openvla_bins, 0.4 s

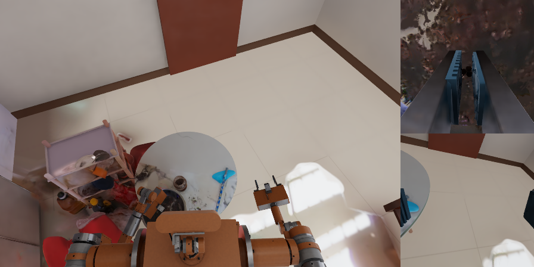R 357 261 1270, -4 -59 81, 94 -30 -17, 88. L -242 460 1397, 20 58 79, -54 74 -41, 8. Camera 1470, -2 -55 -83

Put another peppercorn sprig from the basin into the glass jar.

128 128 128 128 128 128 255 160 69 124 130 116 135 6
